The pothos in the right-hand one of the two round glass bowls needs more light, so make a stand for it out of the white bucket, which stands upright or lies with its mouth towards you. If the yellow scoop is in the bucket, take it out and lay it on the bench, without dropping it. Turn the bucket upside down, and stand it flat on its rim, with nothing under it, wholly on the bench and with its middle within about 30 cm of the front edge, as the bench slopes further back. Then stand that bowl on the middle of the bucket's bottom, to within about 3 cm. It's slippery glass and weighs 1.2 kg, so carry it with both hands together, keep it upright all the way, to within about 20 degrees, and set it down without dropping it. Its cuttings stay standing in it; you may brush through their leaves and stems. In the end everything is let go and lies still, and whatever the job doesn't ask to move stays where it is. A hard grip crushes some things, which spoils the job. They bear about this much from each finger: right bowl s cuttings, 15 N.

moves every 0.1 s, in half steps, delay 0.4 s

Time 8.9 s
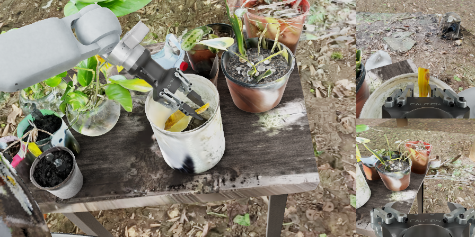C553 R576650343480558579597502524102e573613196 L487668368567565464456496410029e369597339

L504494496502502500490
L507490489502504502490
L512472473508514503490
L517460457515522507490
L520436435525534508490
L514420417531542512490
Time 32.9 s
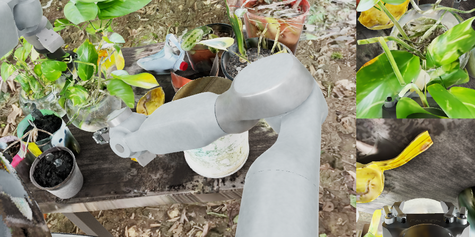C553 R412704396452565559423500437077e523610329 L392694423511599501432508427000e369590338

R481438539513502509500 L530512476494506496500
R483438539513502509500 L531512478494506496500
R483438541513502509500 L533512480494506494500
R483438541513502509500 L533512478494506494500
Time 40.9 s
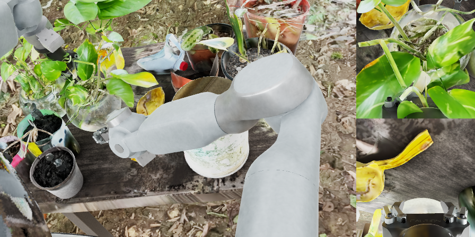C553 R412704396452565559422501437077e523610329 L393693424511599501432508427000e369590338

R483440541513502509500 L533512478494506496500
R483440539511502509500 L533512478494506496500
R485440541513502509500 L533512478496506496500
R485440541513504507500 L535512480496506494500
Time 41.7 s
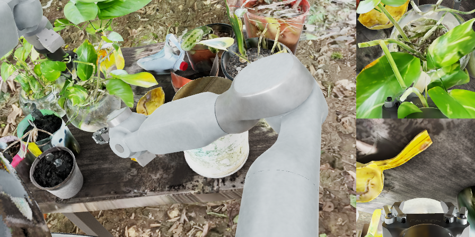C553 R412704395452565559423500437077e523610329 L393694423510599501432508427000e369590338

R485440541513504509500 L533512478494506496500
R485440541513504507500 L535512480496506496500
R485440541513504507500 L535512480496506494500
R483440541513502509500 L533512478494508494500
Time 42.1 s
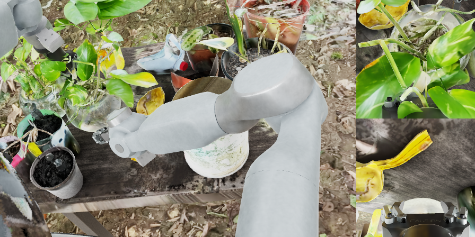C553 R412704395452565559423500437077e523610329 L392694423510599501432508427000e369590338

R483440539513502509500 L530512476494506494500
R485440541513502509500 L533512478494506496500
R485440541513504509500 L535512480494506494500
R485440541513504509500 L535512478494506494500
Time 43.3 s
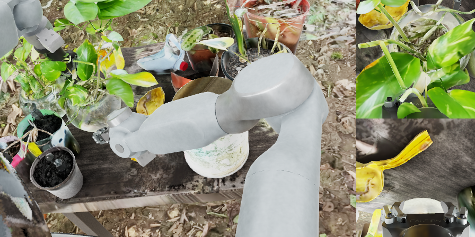C553 R412704395452565559423500437077e523610329 L392694423510599501432508427000e369590338

R485442541513504509500 L535512478496506494500
R485440543513504507500 L535512480496506494500
R485440541513502507500 L533512478494506496500
R483442539511502509500 L530514476494506496500
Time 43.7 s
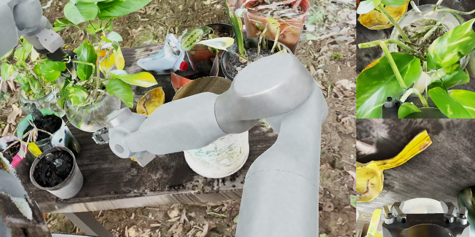C553 R412704395452565559423500437077e523610329 L392694423510599501432508427000e369590338

R483440541513502509500 L533514478494506496500
R485440541513504507500 L533514478494506494500
R485440541513504507500 L533514478494506494500
R485440541513502509500 L533514478494506496500
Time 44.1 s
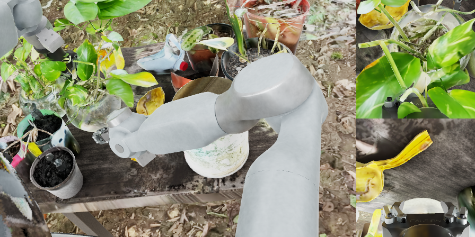C553 R412704395452565559423500437077e523610329 L393693423510599501432508427000e369590338

R485442541511502509500 L533514478494506496500
R485442541511502509500 L533514478494506496500
R485440541513504507500 L533512478494506494500
R485440541513504507500 L535512478494506494500
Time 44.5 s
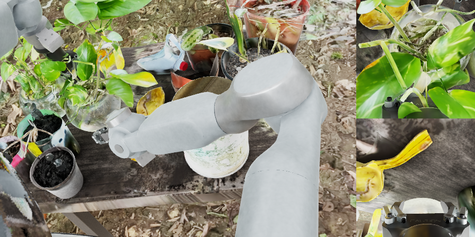C553 R412704395452565559423501437077e523610329 L392693423511599501432508427000e369590338

R485440541513504507500 L535514478494506496500
R485442541511502509500 L533514478494506496500
R485442541511502509500 L533514478494506496500
R485440541513504507500 L535514478496508494500
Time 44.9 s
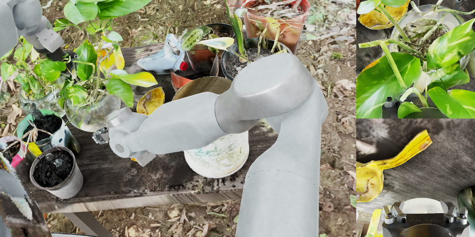C553 R412704395452565559423500437077e523610329 L392693423511599501432508427000e369590338

R487440541513504507500 L535514480496508494500
R485440539513502509500 L532514476494506496500
R483440539511502509500 L530514474494506496500
R483440539513502509500 L530514476494506496500
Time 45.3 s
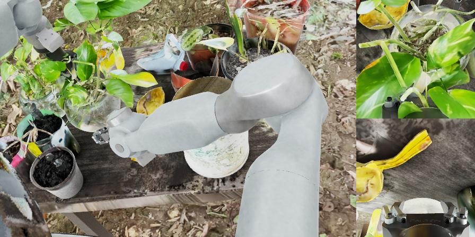C553 R412704396452565559423500437077e523610329 L392693423511599501432508427000e369590338

R485440539513502509500 L532514476494506494500
R485440541513502507500 L532512476494506494500
R487434539513502507500 L536506475494506494500
R489428541513502509500 L540500473494506494500
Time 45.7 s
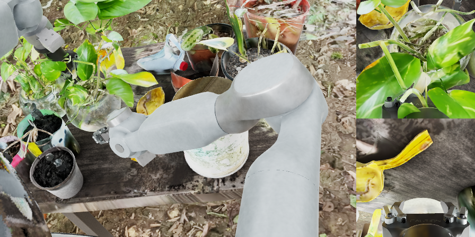C553 R412704396452565559423500437077e523610329 L393693424510599501432508427000e369590338

R497412538513500509500 L550484469494504494500
R504400536513498509500 L556470466492502495500
R510380535513498507500 L564454462491502493500
R514368533513496507500 L567444459491500493500
R518358529515494509500 L569436457491500493500
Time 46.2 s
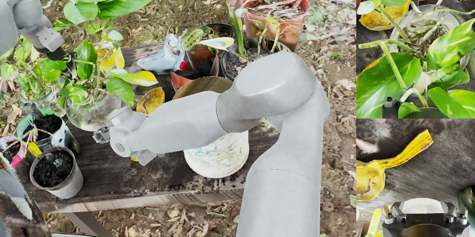C553 R413703395451565559423500436077e524609329 L393692423510599501432508427000e369588338

R520356527515494511500e560442474 L571434455491500493500
R526358522513492509500 L575438451491498491500
R529358520515492509500 L579438451489498491500
R537362518515490509500 L587440446487498491500e515456491
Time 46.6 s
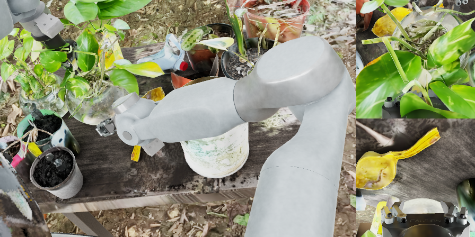C553 R419692394449565557426501433077e532601327 L399680421511599500436508424000e368581336

R541364515515490509500 L590442444487496491500e521452491
R549368513515490509500 L598446441487496489500
R551374507515488509500 L598448437487496489500
R555378506515488507500 L604450435487498489500
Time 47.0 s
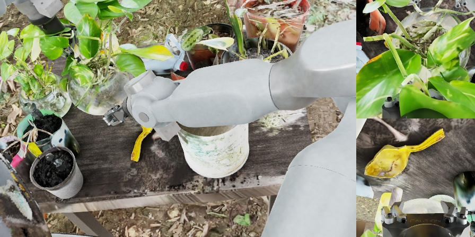C553 R428678391445565553430500428077e545591320 L407665416514599499441508419000e367573333

R554382504515488507500 L606446435487498489500
R550396503515488507500 L604458435487498487500e528462492
R548408503515488507500 L602468435487498487500e528464492
R532420504513490507500 L584482442487500491500
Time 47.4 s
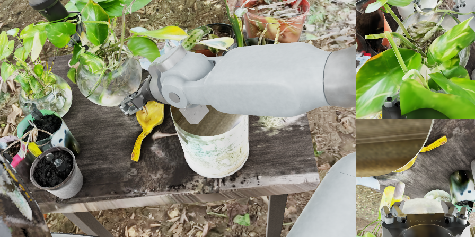C553 R442664387440565548437499423077e559583309 L418653410519598497450507414000e369565331

R534428502513490507500e529480452 L584488442487500491500
R542432497513488507500 L592488438489498489500
R538436499513490507500 L590488442491500489500
R536442500511488507500 L590490440489500489500e520478495
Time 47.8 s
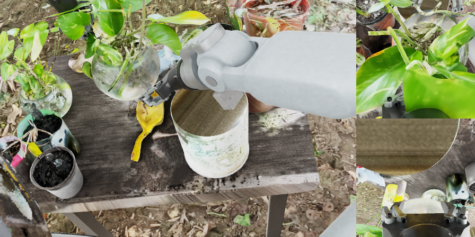C553 R456655383437565543443500418077e569578296 L430644404525597494457506410000e371558329

R542446495511486507500 L596490435489498489500e522478495
R538450497511488507500 L590492438491500491500
R536452494511488507500 L590494436491500489500
R542452493511486507500 L596494435489496487500
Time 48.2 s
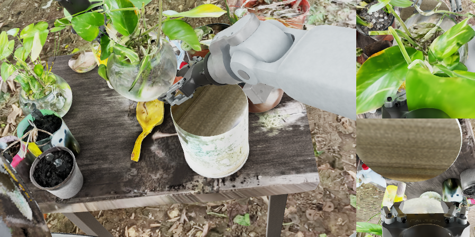C553 R468652379434565539449500414077e575577286 L440642399529595492463504407000e372556328

R532452496509488507500 L588492438491500489500
R532460494509490507500 L588498438491502489500
R539466489511488507500 L596502435491500489500
R522466495509492507500 L578502443493504490500
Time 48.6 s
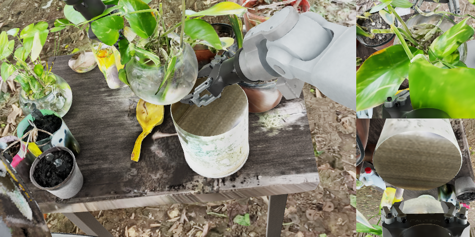C553 R480652375431564534456500410077e580578278 L452641393534594492470503405000e374554327

R512472497509494507500 L569508447493506492500
R514478497510494505500 L571512447493504492500
R508476497508494505500 L563510450494506494500
R494480500507496508500 L551512452494508494500
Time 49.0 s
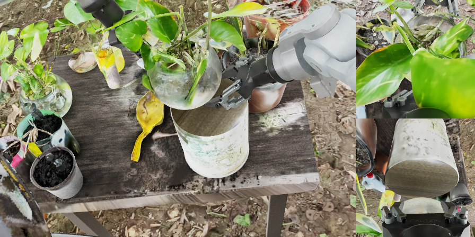C553 R492652372429564530461500408077e583580271 L463642388538592492475502403000e376553327

R492484503509496507500 L549512457494508494500
R492486501506496506500 L549514455494508494500
R486484503506498506500 L545508457496508494500
R482482505506498506500 L541504461496508494500
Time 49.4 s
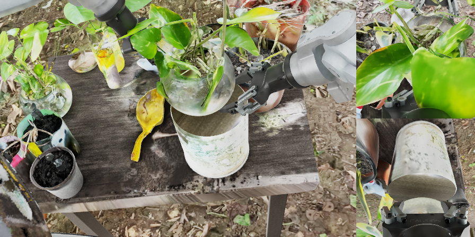C553 R499655370429564529463500407077e585582267 L469645385540592492477502403000e377554328

R480482505506496506500 L539504459494508494500
R478478505506496506500 L537502459494508494500
R478478507506496506500 L535500462494508494500
R476480508506496506500 L536502464494508494500
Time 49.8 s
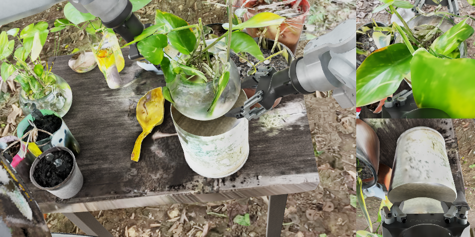C553 R501659369429564529463500407077e585583266 L471649384540591493477502403000e378555329

R476480508506498506500 L536502464494508494500
R476482508506498504500 L538500463496508494500
R478482507506498504500 L535500462496508494500
R478482505504496504500 L535500460494510496500
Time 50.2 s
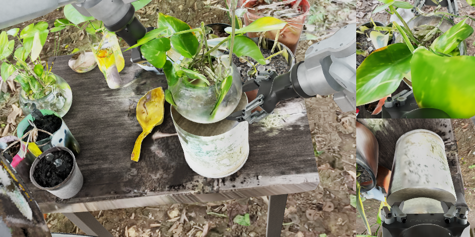C553 R501661368429564528463500407077e585584266 L472651383540591492477502403000e379556330

R478480503504496504500 L531498460494510496500
R478480503504496504500 L531498462494510494500
R476480506504498504500 L530496462494508494500
R476480506504498504500 L530496462494508494500
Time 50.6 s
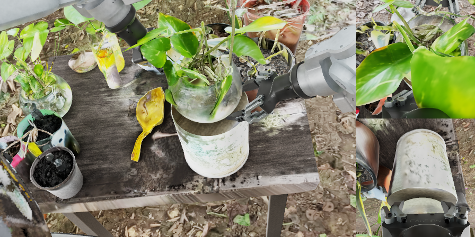C553 R501661369429564529463500407078e585584266 L472651384540591493478502403000e379557330

R476480506504498504500 L530496462494508494500
R478480505504498506507 L530496462494508494500
R478480505504498506500 L530496462494508494500
R478478505504498504500 L528496462494508494500
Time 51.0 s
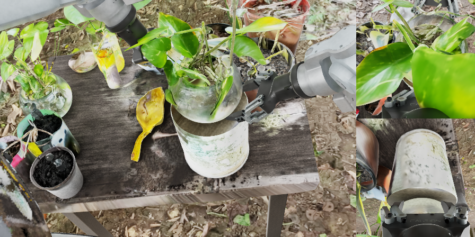C553 R501661368429564529463500407078e585584266 L472652384540591492477502403000e379557330

R480478505504498504500 L528496462494508494500
R480478505506498504500 L528496462494508496500e512496501
R480478505506498504500 L528496462494508496500e512496501
R480478505504496504500 L530496462494508496500
R480478505504496504500 L530496462494508494500
R480478507504498504500 L528496462494508494500
R480478505504498506500 L528496464494508494500
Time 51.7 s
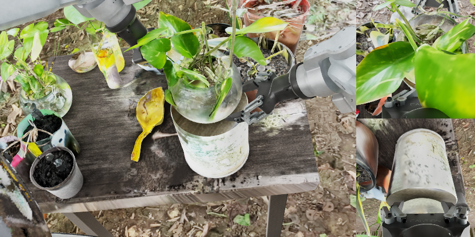C553 R501661368429564529463500407079e585584267 L472652384540591492477502403000e379557330

R480478505506498506500 L530496464494508494500
R480478505504498504500 L528496464494508496500
R482480505 L524496468496506496500
R486482505 L520498475496506496500
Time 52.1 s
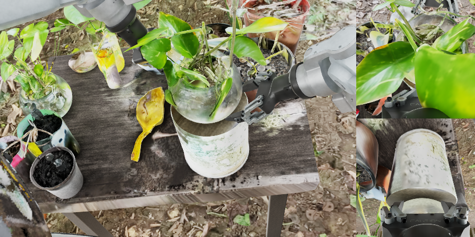C553 R501661368429564529463500407079e585584267 L472652384540591492477502403000e379556330

R490484503 L515498479496504496500
R498486500502498502500 L505498488498502498500
R506488498 L496498498
R517486491 L480496507500500500500
R529484486502502500500 L467494518
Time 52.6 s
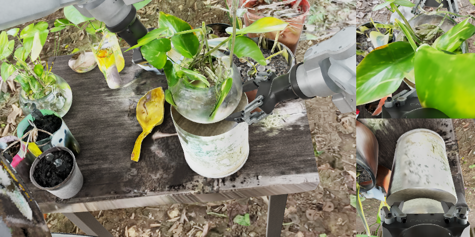C553 R501661368428564529463500407079e585584266 L472652384540591492477502403000e379556330

R542482471 L449488519
R549482457 L441484516
R554478444 L434478508
R556476438 L434478498
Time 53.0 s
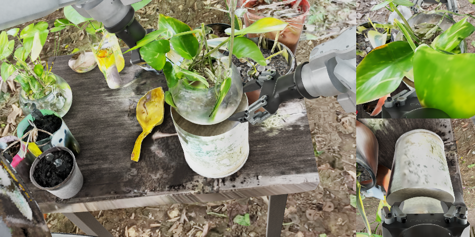C553 R503659367428563529464501407077e586585263 L471652383540591491476501403000e378556330

R546476443 L441480494
R539478451 L449482493
R526484466 L466488494
R517488481 L476490498
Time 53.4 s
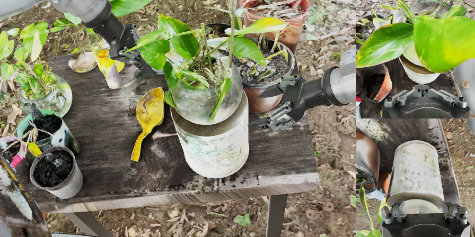C553 R514656357428564529463501407076e588589250 L459648386540591492476502403000e372555327

R505494490 L488496497
R502496496 L494498500
hold
hold
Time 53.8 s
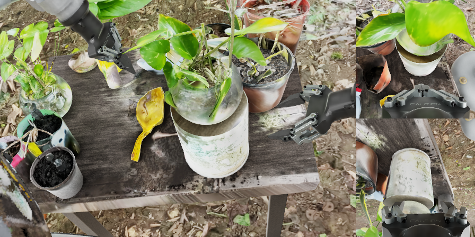C553 R521653348428563529463501407076e589596238 L450645385540591492476502403000e365553323

hold
hold
hold
hold
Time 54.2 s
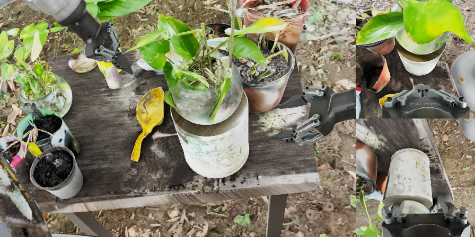C553 R521652348428563529463501407076e589597236 L449645385540591492476502403000e365553322

hold
hold
hold
hold
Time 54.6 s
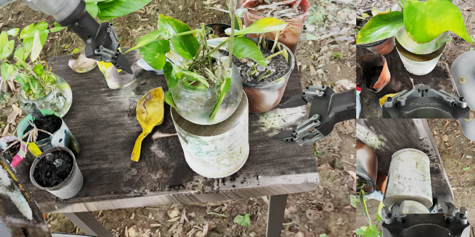C553 R522652348428563529463501407076e589597236 L449645385540591492476502403000e365553322

hold
hold
hold
hold
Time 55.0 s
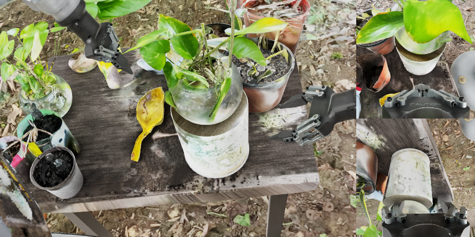C553 R522652348428563529463501407076e589597236 L449645385540591492476502403000e364553322

done
